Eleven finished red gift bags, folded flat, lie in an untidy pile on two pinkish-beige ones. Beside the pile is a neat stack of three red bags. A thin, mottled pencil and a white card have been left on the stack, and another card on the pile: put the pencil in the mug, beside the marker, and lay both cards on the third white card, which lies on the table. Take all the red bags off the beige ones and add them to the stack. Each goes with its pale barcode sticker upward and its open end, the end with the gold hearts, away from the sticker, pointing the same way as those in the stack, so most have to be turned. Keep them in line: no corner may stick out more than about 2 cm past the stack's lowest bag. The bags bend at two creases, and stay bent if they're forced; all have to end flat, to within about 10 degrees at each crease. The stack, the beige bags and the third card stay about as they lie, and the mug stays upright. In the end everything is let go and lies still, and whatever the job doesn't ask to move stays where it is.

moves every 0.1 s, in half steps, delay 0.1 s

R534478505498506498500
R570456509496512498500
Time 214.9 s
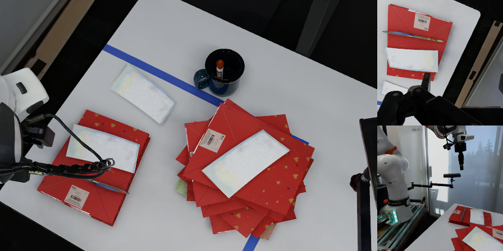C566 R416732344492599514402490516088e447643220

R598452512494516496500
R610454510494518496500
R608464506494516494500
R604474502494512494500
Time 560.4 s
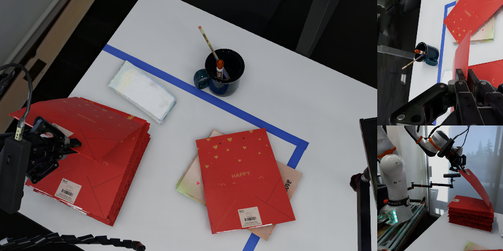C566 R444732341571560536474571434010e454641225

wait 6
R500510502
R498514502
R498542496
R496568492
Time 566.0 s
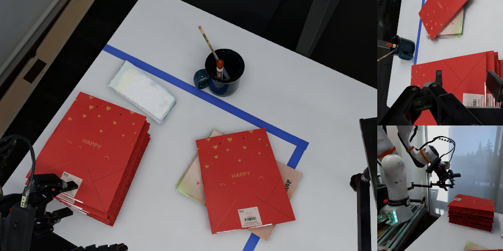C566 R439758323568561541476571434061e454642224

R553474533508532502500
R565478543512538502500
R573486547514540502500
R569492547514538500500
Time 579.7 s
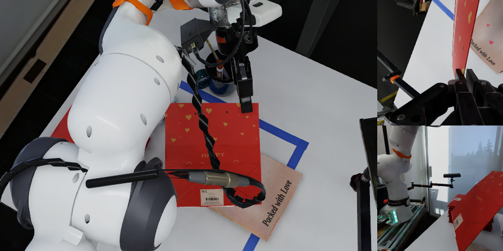C566 R525728358517575436499565576010e467661296

R420478500504516500491
R414478500502516498491
R410480498502518500491
R398482498502522500491
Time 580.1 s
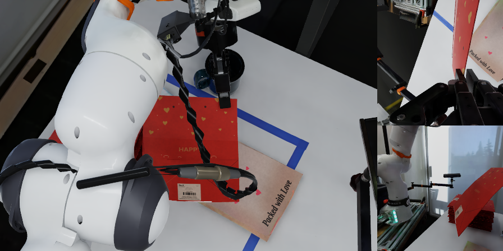C566 R514725360514575435504565576010e464661296

R418486498502518500491
R416486500502518500491
R410488500502518500491
R398488500502520500491
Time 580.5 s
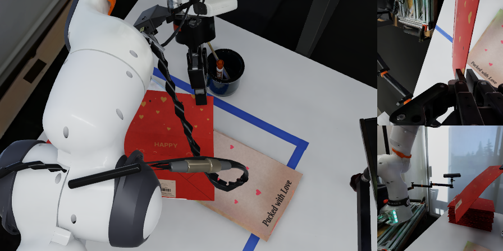C566 R503724360510574434509566575010e462660296

R418488498502516498491
R416490498502516498491
R410490498502518498491
R398492498502522500491
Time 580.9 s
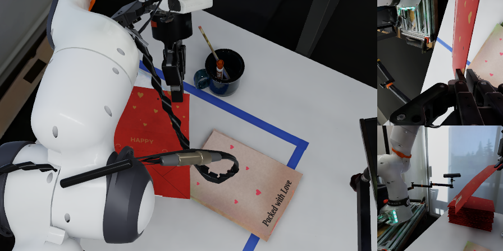C566 R491724362507574433514566574010e459660297

R420492496502518500491
R418494496502518500491
R412496496502518500491
R404498496500520500491
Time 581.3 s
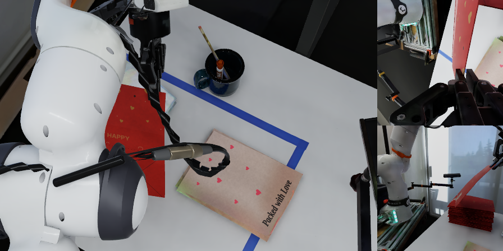C566 R480724363503574433518566573010e457660297

R420496494500516500491
R428500493500516498491
R438504493500516500491
R444506493500516500491
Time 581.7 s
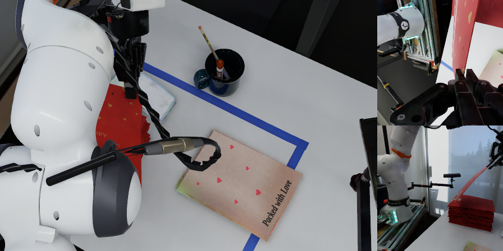C566 R469724364500574433522565572010e455660297

R450508491500514500491
R456510491498512500491
R460510491500512500491
R464510493500510500491
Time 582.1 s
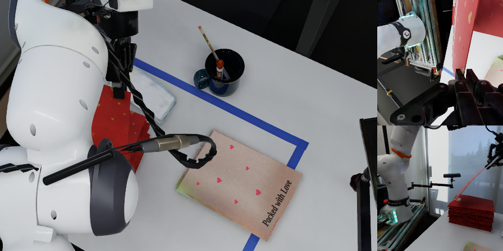C566 R464725364498574433525566571010e454660297

R466510493500510500491
R466510495500510500491
R466510495500510500491
R472508497502510500491
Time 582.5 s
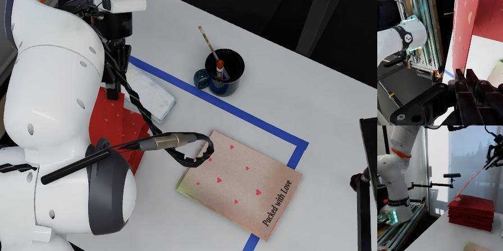C566 R461726364497573432526566570010e453660297

R478508496502510500491
R482508496502508502491
R484508496502508502491
R486506496502508502491
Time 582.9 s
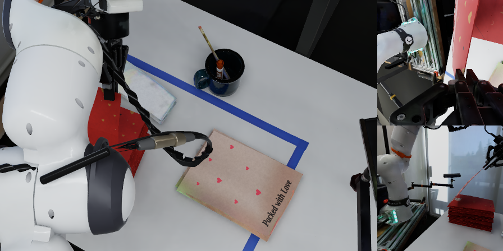C566 R460726364497573432527566570010e453660297

R486506496502508500491
R488506496502506500491
R492504496
R496500496
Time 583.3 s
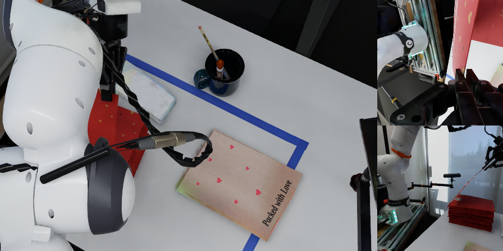C566 R458727364495573432529566569010e453660297

R500496496
R502494496
R502494498
hold
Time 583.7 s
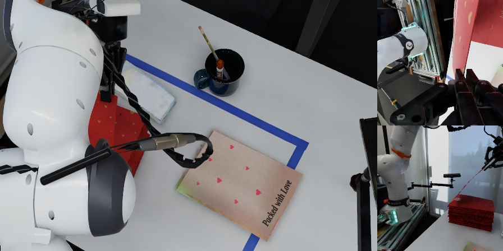C566 R458727363494574433529566569010e453660296

hold
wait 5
R500508502
R502514502
R504544506
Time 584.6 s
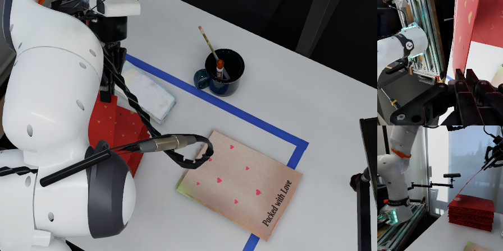C566 R458727363494574433529565570010e453659296

R506570510
R506564510
R513566526
R519564544498498502491
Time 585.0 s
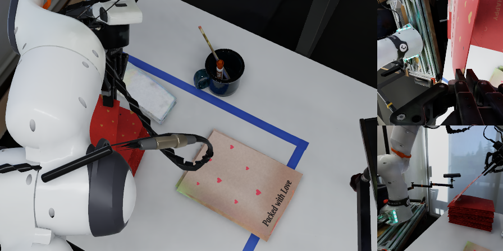C566 R458735364494574433529565570010e453660297

R523560554
R525566564500496504491
R527574567500494504491
R525570566500494506491
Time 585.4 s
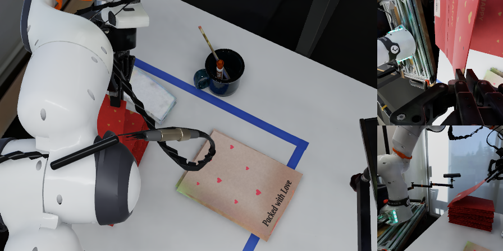C566 R461743369494574433530565570010e454665302

R523578564500492506516
R523582562500492506516
R517572552500494506515
R515578538500496506513
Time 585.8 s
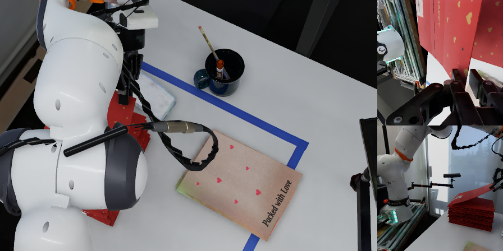C566 R464754376493574434529565570023e456674309

R513584526500498506506
R510580518502498506500
R508574502500502506505
R506570486500504506505
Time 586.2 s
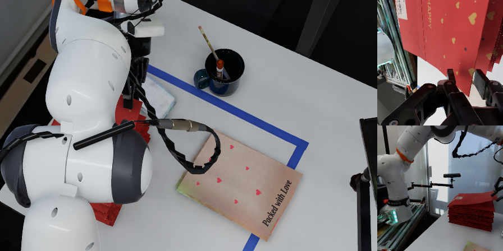C566 R465766379492575434529565570033e457680313

R502546480500502506510
R500524480500500504506
R500504490500498504516
R500492498500498502512
